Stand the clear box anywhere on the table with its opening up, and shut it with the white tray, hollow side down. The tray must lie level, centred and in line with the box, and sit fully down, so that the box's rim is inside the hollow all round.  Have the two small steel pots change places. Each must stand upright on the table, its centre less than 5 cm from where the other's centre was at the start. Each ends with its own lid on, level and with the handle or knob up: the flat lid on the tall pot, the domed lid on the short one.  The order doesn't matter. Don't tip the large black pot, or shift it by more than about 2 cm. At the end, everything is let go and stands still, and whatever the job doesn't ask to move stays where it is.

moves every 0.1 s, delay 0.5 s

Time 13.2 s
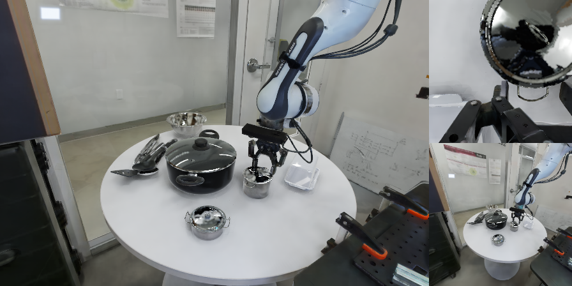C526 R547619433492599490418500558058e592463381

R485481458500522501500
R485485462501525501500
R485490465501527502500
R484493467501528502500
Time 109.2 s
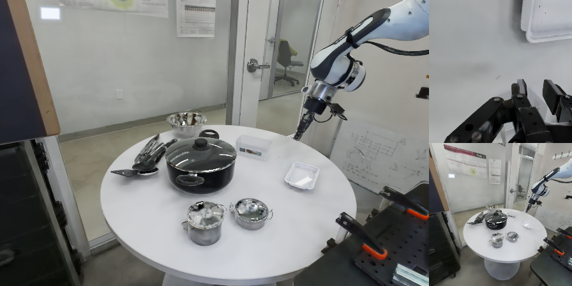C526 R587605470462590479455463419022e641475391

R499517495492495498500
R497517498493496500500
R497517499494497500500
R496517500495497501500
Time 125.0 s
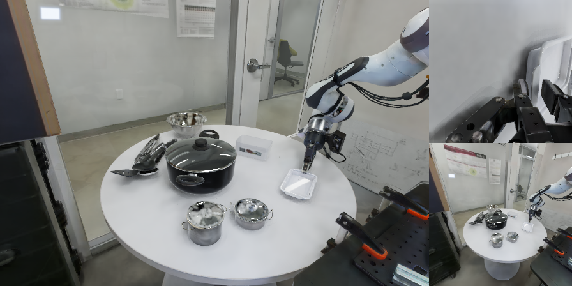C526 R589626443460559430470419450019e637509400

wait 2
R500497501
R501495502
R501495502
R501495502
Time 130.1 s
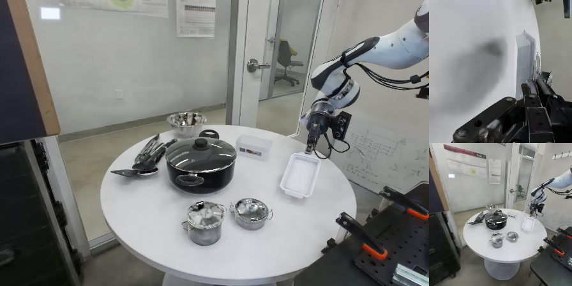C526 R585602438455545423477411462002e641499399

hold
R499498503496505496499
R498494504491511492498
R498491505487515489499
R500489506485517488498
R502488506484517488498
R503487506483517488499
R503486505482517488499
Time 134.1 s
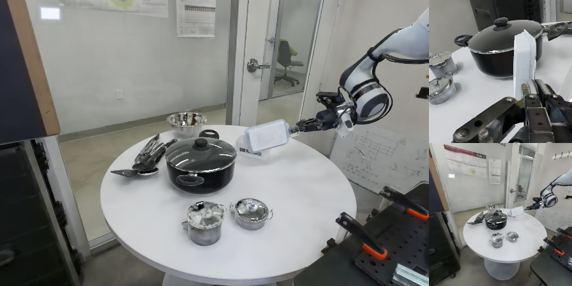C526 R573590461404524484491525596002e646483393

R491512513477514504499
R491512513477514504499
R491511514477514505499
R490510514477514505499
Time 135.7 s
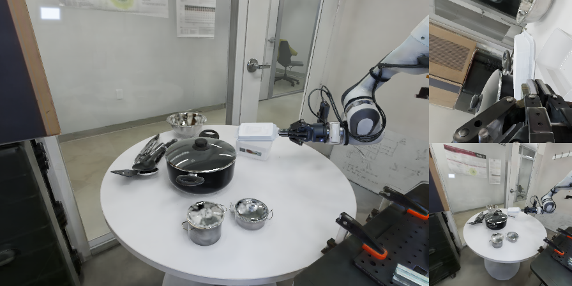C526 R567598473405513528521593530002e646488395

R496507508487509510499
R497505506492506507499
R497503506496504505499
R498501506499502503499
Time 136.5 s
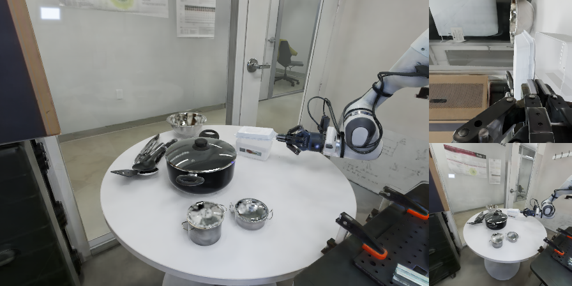C526 R567603474410508543507600497002e649493395

R499502505
R500502504
R500502503
R500501502
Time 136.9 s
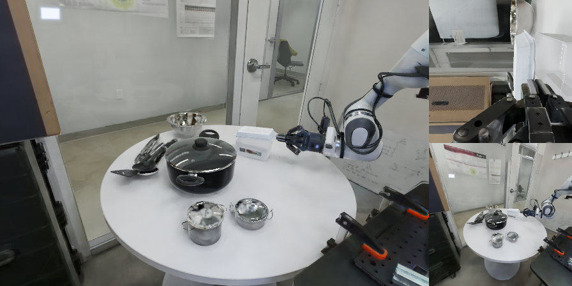C526 R567603474410507544506600496002e650494395

hold
hold
hold
hold
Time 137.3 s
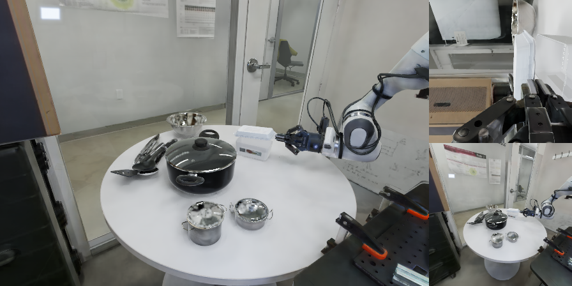C526 R566603475411506545505600496002e650495395

hold
hold
hold
hold
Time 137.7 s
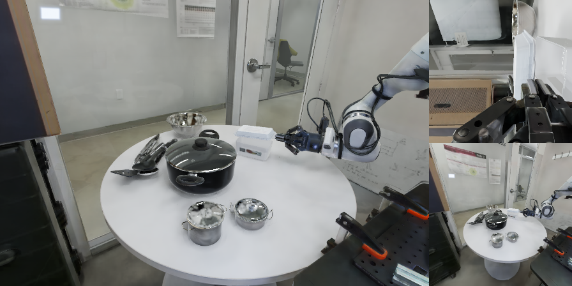C526 R566603476411506545505600496002e650496395

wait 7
R499505499
R499509499
R498513500
R498512500
R498514502
R499514503
R498515503
R498516503
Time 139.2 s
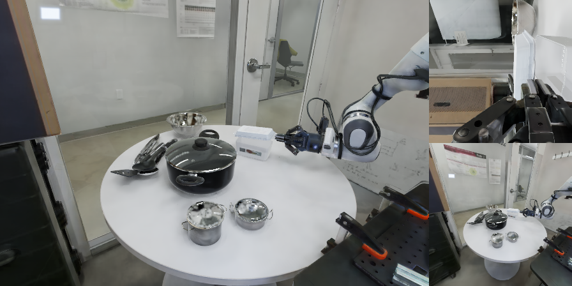C526 R566604475411506544505600497002e650496395

R498515503
R499513503
R500510503
R500508503
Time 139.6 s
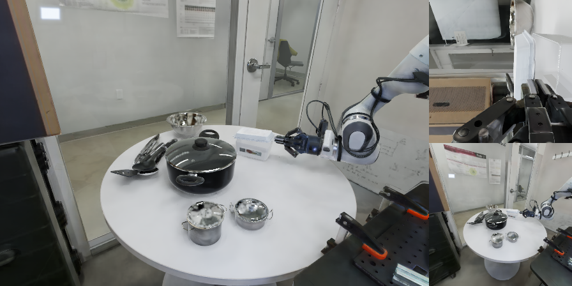C526 R566606475411506544505600496002e650498395

R500507503
R500506502
R500506502
R499504501
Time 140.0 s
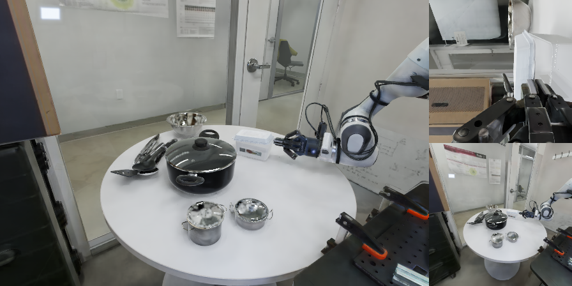C526 R565608475411506544504600496002e650500396

hold
hold
hold
R501498500
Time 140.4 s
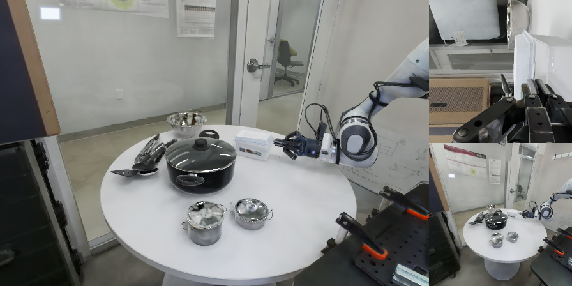C526 R565609475411506544505600496002e650501396

R501498500
R501498500
R501498500
R501498500
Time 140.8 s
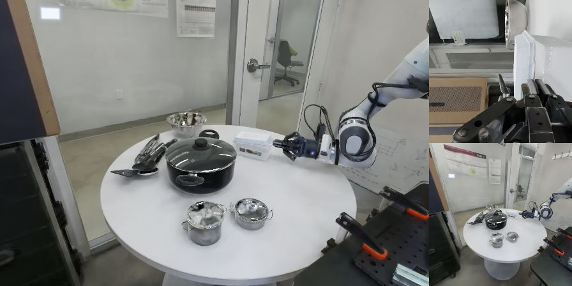C526 R565610476411506544506600497002e649502396

R501498500
R501498500
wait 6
R501502500
R501504500
R501504500
R500504500
R502503499
R505503497
R505503497
R504503497
R502503497
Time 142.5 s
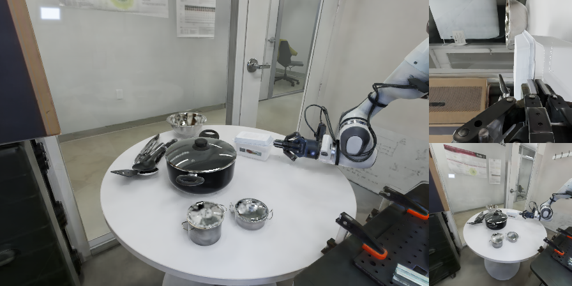C526 R565610476411506544505600497002e649502396

R500503497
R500503497
R499503497
R500502497
R499502497
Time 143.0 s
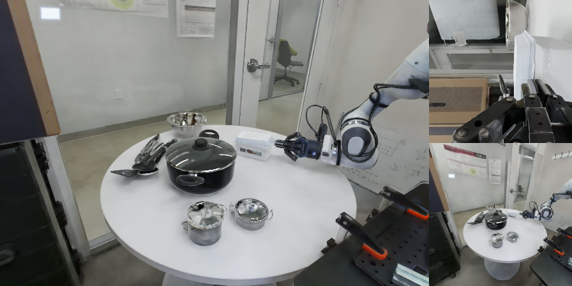C526 R566610476411506545505600497002e649502396

R499501498
hold
hold
hold
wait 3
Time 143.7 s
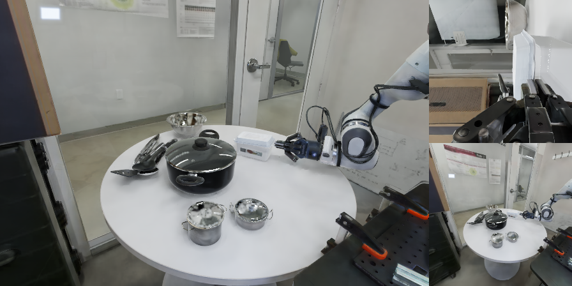C526 R567611475411506544505600497002e650502396

R500500501500500500526
R500500501500501500526
R500500501500501500522
R500500501500501500514
R500500502500501500506
R500500502
hold
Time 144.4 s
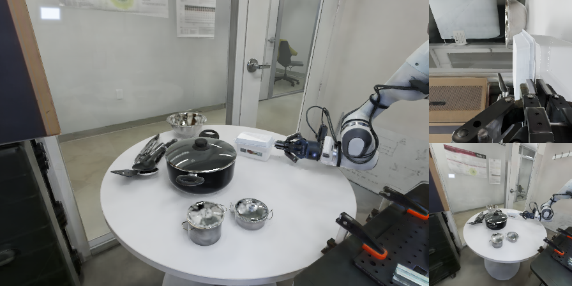C526 R566611475410506544505600497009e650502396

hold
hold
hold
hold
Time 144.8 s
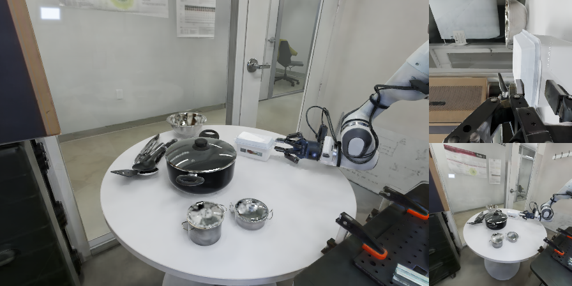C526 R566611475411506544505600497027e650502396

hold
R510499497
R520498492
R528488487498500496500
R532476483496499492500
R533458480493498485500
R531442478490496480500
R520449480491496483500
R510461483493497488500
R503478485494498494500
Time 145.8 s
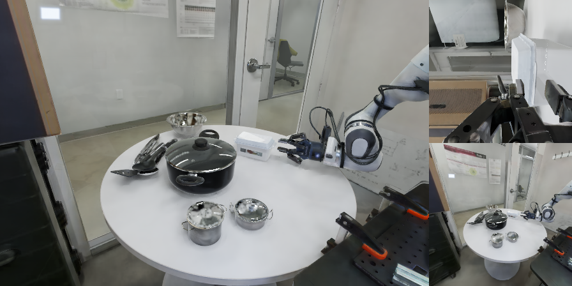C526 R571611474412507547505600496027e652500395

R500492487495499497500
R500498491496500499500
R500499495496500500500
R501497498
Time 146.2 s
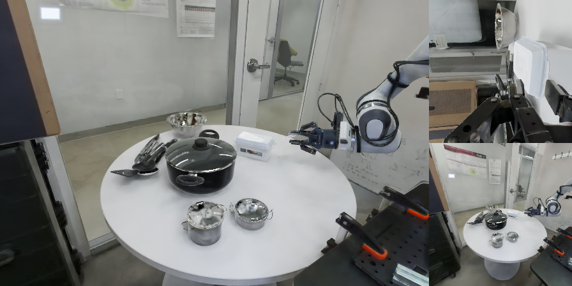C526 R580600472413521545519598492027e654484390

R502496500
R501495501
R499496501
R499497500
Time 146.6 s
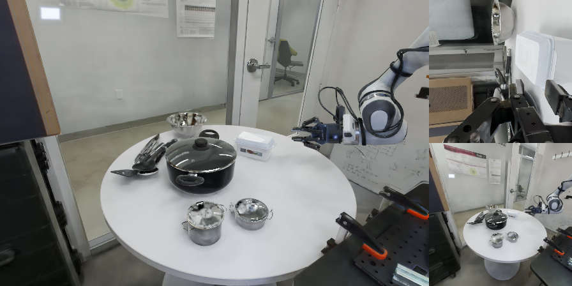C526 R580597468414525544523597490027e652476388

hold
hold
hold
hold
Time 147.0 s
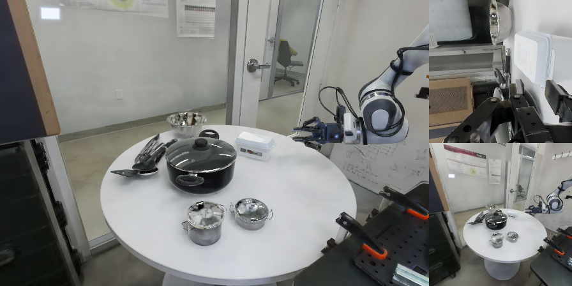C526 R580597468414527543523596487027e651475388

hold
hold
hold
hold
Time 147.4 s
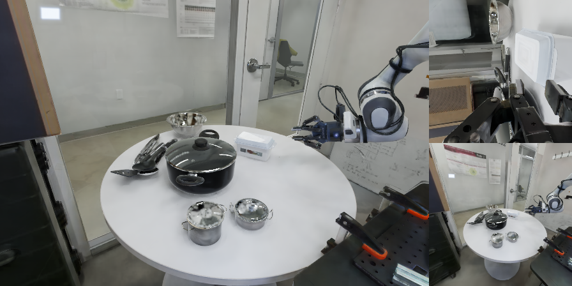C526 R580596468414527543524596487027e650474388

hold
hold
R495514503503501505500
R490526505506501510500
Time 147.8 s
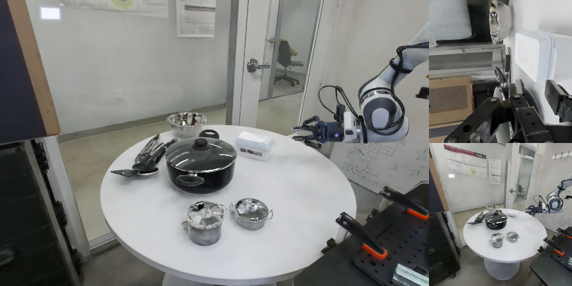C526 R580596468414527543524596487027e650474388

R492526506506501509500
R492534509507502510500
R492534511507502510500
R492530513507502509500
R491526513506501508500
R491522512506500506500
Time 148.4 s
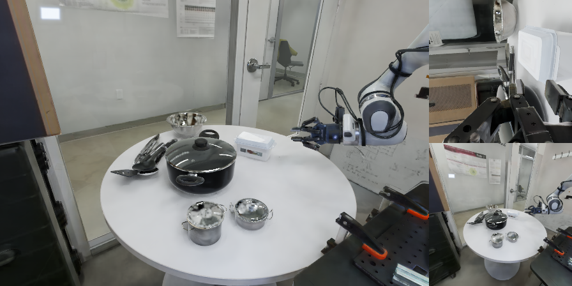C526 R578598467412522543519597488027e651478389

R491518511505500504500
R491515509505499502500
R490512508504498500500
R488510507503498500500
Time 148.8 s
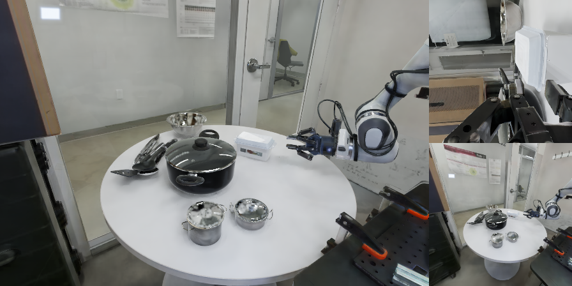C526 R575606468412512545509599492027e654490392

R487509507503497499500
R486509507503497499500
R488508506503498499500
R490507505502498499500
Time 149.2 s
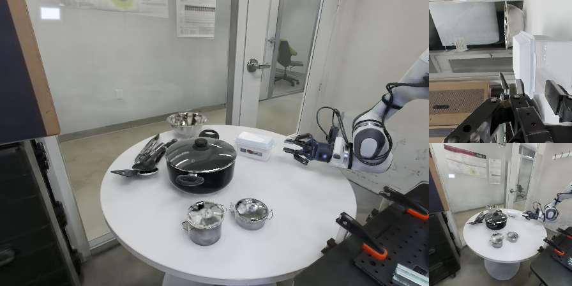C526 R574610470412506548504600494027e654498394

R493507503
R495506503
R495506503
R495505503
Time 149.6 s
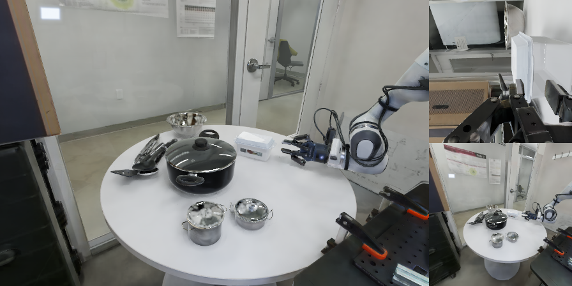C526 R572612472412505547503600495027e653501395

R495505502
R496505501
R498504500
R499503500
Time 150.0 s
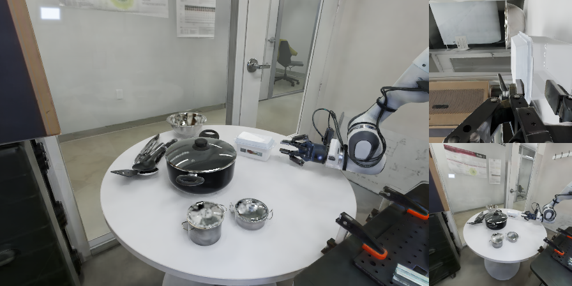C526 R571612472412505547503600495027e653502395

hold
hold
hold
hold
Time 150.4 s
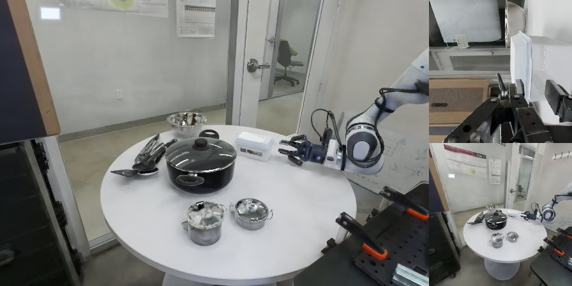C526 R570613473411505546504600497027e652503395

R498499501
R495499503
R492498504
R490499505
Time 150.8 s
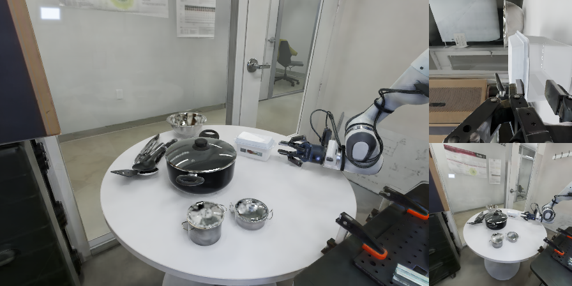C526 R570614473411505546504600497027e652504395

R490499506
R490500507
R494501506
R497501505
R500501504
R501501504
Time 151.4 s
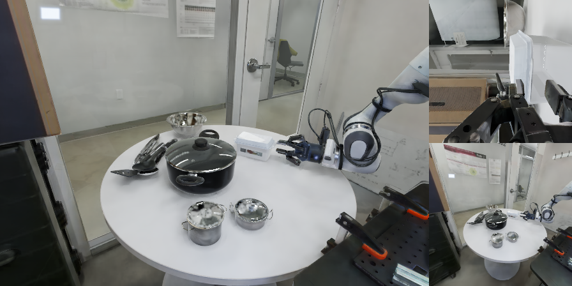C526 R568613474411506545505600497027e652504395

R501501504499502501473
R501501503499502501473
R500500502499501501476
R500500501499500500485
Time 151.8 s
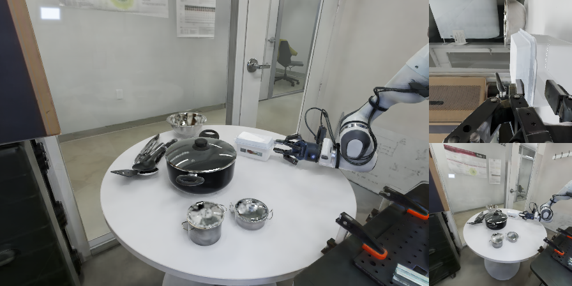C526 R566613474411506544505600498027e650504396

R500499500500500500494
hold
hold
hold
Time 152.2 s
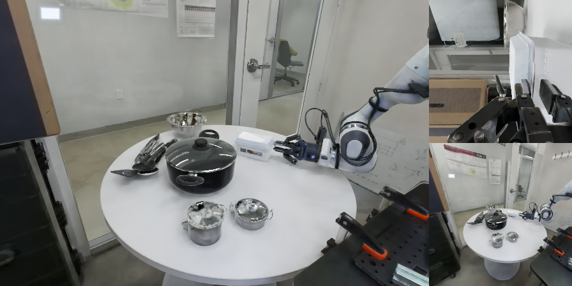C526 R566613475411505546505600497011e650505396

hold
hold
hold
hold
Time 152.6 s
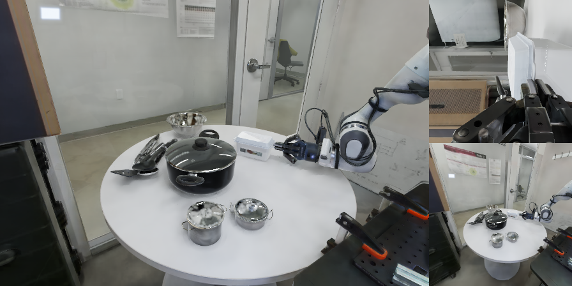C526 R566613476411505546505600497003e650505396

R500498499
R500495499
R502495498
R504495497
R507495496
R509495494
R509495494
R508495494
R506493494
R504493494
R504493494
R504493494
R504493495
R503493496
R501494497
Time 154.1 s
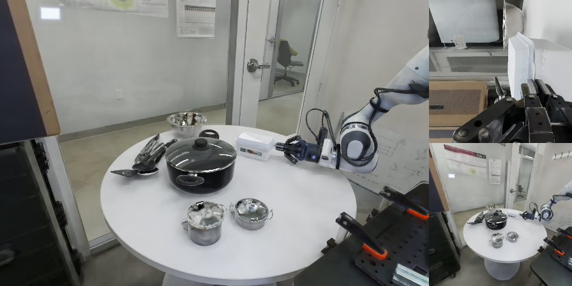C526 R567614476412506547505600497003e651505396

R499496498
R498498498
hold
hold
hold
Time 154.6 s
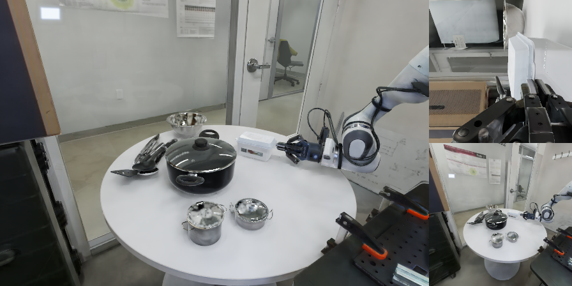C526 R568613475412506547505600496002e652503395

hold
R500502501
R500502501
R500502502
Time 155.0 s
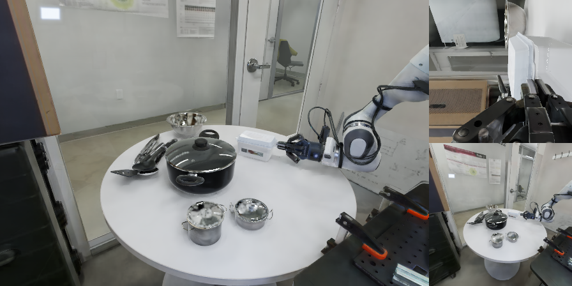C526 R568611474411506546505600497002e652502395

R500502502
R500501502
R500501502
R500501502
R500501502
R500502502
R500502501
R499502501
R499502500
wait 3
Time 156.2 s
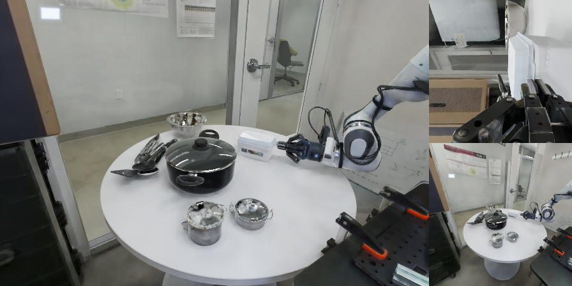C526 R568611474411506546505600497002e652502395

hold
hold
hold
R497499502
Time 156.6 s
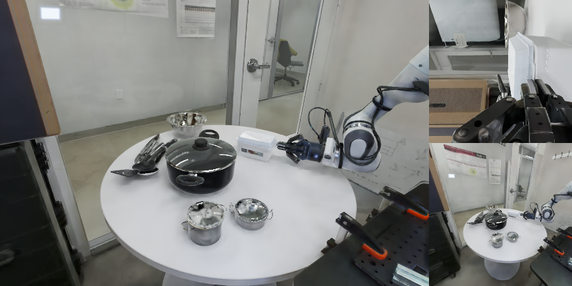C526 R568612474411505546505600497002e652503395

R494498503500501499498
R494498503
R495498503
R498500503499502498498
R499500503499502497498
R500502503498502496498
R500501502498502495498
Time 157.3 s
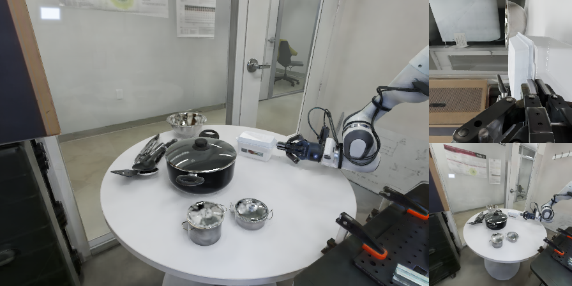C526 R568612474411505546505600497002e652503395

R500500500498501496498
R501499499499500497498
R503498497
R505498496
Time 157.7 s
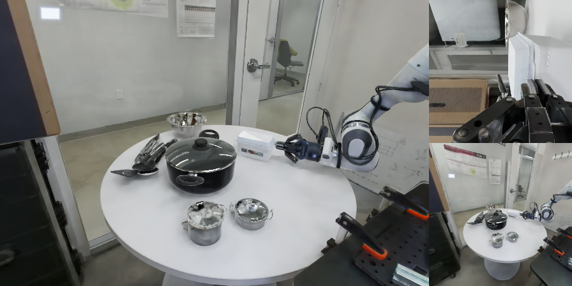C526 R567612475411506546505600497002e651503396

R504498496
R504498495
R503498495
R503498495
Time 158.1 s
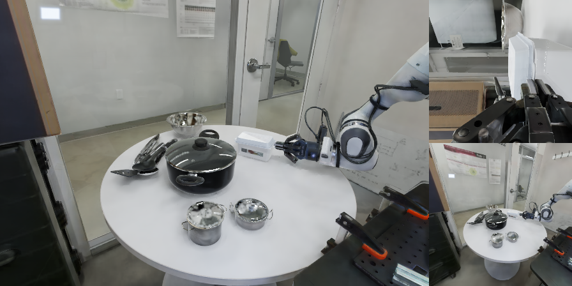C526 R566613475412508547507600496002e651503396

R503498495
R503499495
R503498495
R503499496
R503499498
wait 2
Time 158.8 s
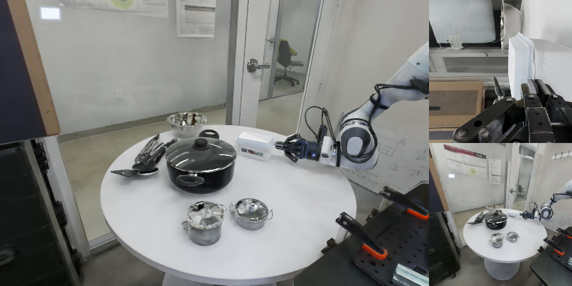C526 R567612476412509547508600496002e651502396

hold
hold
hold
hold
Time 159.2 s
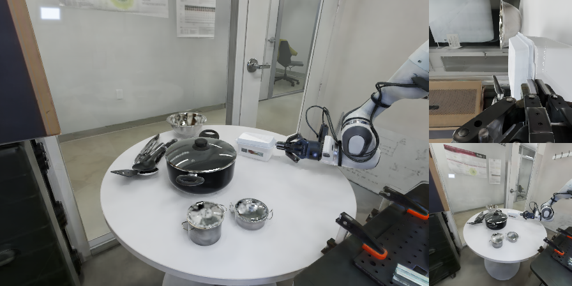C526 R568612474412510546509600496002e651501396

R500502501
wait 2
R500501501500500501525
R500501501500500501525
R500501501500500501522
R500501501500500501514
R500501501500500501506
hold
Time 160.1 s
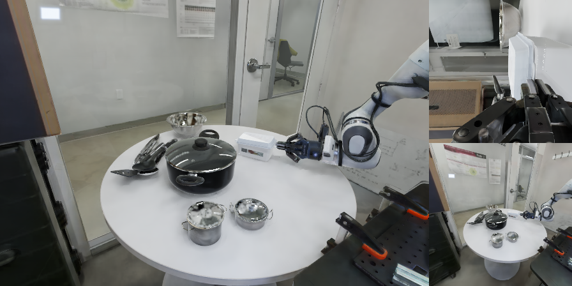C526 R568612474412510546509599496002e651500396

hold
hold
hold
hold
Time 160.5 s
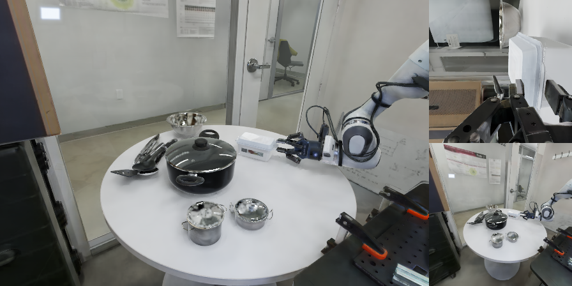C526 R568612474412510546509599496027e651500395

hold
hold
R509499495
R518498490499500499500
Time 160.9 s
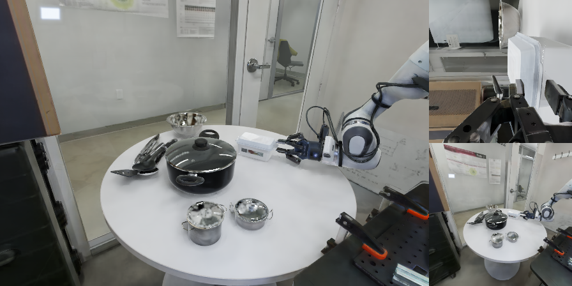C526 R568612474412510547509599495027e651501395

R527488485497500495500
R531477480495499492500
R532458477492498485500
R531444474489497479500
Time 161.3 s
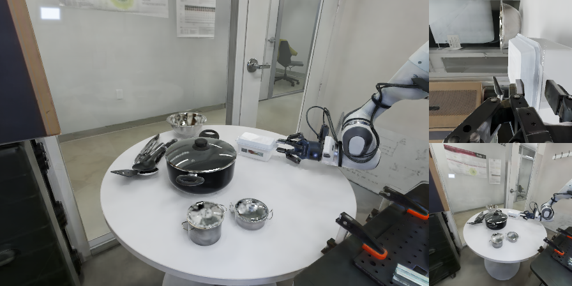C526 R568612475412509547508600496027e651501395

R521451476490497481500
R510463478492497486500
R503481479495498491500
R500496481496499494500
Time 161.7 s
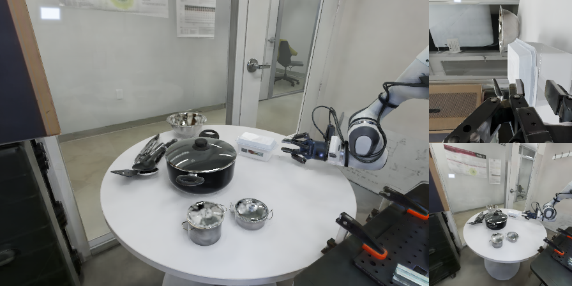C526 R575611474413511549510599494027e654497393

R499503484496500496500
R500503488497500496500
R501500493498500497500
R502496498
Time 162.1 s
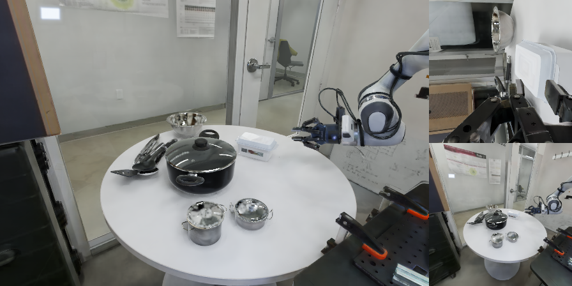C526 R581598472415525546523597489027e653479389

R501495501
R500496501
hold
hold
